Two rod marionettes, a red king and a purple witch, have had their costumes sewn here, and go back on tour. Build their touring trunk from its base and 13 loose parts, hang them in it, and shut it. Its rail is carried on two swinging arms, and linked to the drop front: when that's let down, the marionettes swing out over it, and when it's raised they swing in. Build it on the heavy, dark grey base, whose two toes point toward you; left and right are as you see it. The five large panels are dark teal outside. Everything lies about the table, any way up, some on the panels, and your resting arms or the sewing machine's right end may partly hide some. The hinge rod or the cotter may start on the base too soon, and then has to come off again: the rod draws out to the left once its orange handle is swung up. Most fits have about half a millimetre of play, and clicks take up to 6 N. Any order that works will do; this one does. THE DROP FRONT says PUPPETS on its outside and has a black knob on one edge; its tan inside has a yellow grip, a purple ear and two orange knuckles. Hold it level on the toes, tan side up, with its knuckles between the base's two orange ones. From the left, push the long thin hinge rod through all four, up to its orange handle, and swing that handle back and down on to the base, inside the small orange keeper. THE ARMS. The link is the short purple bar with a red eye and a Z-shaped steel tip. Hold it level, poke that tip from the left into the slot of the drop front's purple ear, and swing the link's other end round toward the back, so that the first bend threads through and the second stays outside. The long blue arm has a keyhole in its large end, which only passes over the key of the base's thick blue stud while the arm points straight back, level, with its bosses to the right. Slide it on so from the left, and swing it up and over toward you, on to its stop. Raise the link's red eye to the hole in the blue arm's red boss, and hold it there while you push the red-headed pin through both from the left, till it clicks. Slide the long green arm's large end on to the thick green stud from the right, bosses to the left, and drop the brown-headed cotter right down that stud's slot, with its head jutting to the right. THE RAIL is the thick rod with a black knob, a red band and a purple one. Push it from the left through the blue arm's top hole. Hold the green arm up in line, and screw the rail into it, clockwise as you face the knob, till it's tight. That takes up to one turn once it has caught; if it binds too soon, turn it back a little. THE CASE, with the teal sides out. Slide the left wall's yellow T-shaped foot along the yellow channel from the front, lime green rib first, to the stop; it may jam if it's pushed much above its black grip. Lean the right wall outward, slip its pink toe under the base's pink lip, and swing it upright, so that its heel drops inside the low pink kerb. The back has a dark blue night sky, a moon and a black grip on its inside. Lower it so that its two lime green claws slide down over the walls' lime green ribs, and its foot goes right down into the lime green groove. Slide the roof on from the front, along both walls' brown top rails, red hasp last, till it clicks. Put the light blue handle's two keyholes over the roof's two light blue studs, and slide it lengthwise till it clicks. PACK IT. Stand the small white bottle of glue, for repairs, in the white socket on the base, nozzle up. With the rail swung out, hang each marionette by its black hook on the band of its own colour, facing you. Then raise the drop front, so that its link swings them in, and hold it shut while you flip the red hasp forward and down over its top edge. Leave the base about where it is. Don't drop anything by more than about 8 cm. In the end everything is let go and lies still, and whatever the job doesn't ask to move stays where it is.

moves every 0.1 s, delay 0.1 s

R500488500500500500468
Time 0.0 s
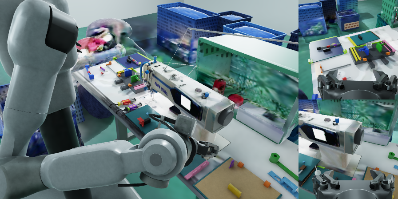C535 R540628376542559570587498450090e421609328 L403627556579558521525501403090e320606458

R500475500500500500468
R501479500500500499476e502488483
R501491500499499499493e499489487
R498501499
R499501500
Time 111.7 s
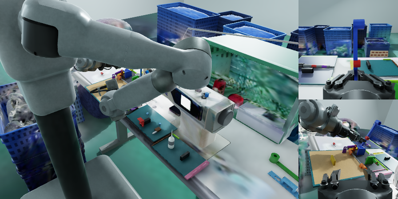C535 R462648485489538592595477521058e526561372 L469652560577531556559500419010e361559546

L489502491e482505495
L489504491e481507494
L490505492
L493505494
L494505495
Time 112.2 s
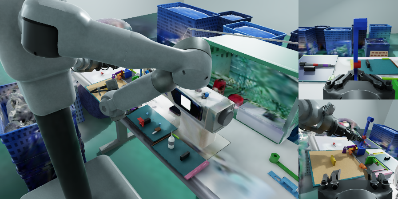C535 R462648485489538592595477521058e526561372 L466652558577531556559499420010e355560544

L493506494
L492506494e488505496
L492507493e487506495
L493507494
L495505496
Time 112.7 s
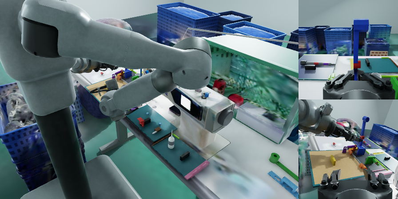C535 R462648485489538592595477521058e526561372 L464652557577530556559499420010e353562543

L496505496
L496505497
L497505497
L497505497
L497504497
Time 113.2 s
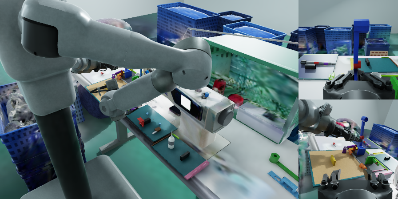C535 R462648485489538592595477521058e526561372 L464652556577531556559499420010e352562543

L497504497
L498504498
L498503498
L499503499
L499503499
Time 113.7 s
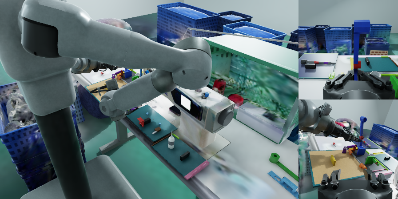C535 R462648485489538592595477521058e526561372 L463653556577531556559499420010e352562543

L499502499
L499502499
L499502499
L499502499
L499502499
L499502499
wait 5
L500501500499500501514
L500501500500500501508
L501497501500500499505
L502496503
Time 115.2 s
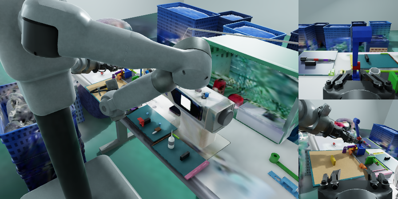C535 R462648485489538592595477521058e526561372 L462654555576533556559500419019e352562543

L502497502
L501498503
L501498502
L501498502
L501498502
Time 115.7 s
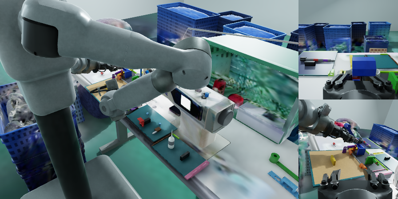C535 R462648485489538592595477521058e526561372 L463654555577533555559499419019e352562543

hold
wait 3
L494498496500500500508
L488495492500500500508
L484495488500500500506
L484497486
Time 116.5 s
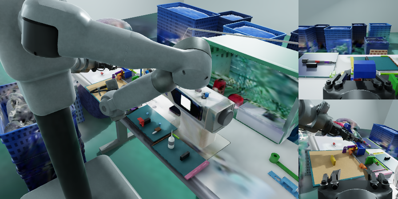C535 R462648485489538592595477521058e526561372 L460651554577531556559499419025e349560542

L484498485e482500493
L484497485e481500493
L480502491499504508500
L478505496500507515500
L478503505501509517500
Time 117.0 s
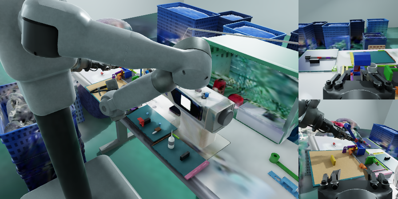C535 R462648485489538592595477521058e526561372 L452651550576538553556504417026e340557539

L481503504500511516500
L481501509500511515500
L484501510500511515500
L486499513501512514500
L487499514501513514500
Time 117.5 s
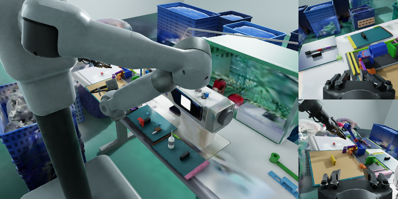C535 R462648485489538592595477521058e526561372 L442653553571559538535517408026e328545534

L486501517502513513500
L488501517502514512500
L486503518501514513500
L487502519502514513500
L488503519502514512500
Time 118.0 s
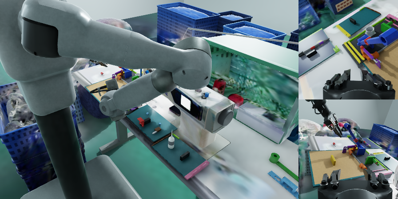C535 R462648485489538592595477521058e526561372 L436654559564574523508523403026e322541530

L488504517501515511500
L489506517500515511500
L490507516500515511500
L490507516500516510500
L490508515500516510500
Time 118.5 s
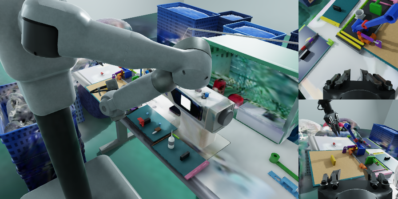C535 R462648485489538592595477521058e526561372 L429656567550586505473521406026e325543532

L491508515500516510500
L493508513500517509500
L493508513500516508500
L494509511499514508500
L497506507499509505500e512511505
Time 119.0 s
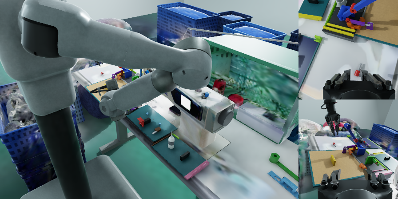C535 R462648485489538592595477521058e526561372 L424660572535593491444513418026e333546537

L497505506499509504500e510511504
L495507504499510505500
L497507504499509505500
L498505503499508504500
L497505503499509504500
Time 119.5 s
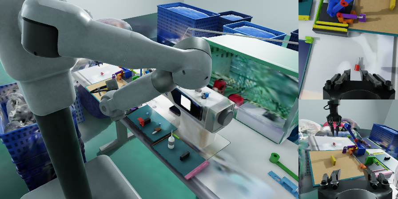C535 R462648485489538592595477521058e526561372 L423662575526595485430507429026e339550540

L498505502499509504500
L498505502499511505500
L498505502498514506500
L499504501499509503500
L500503502
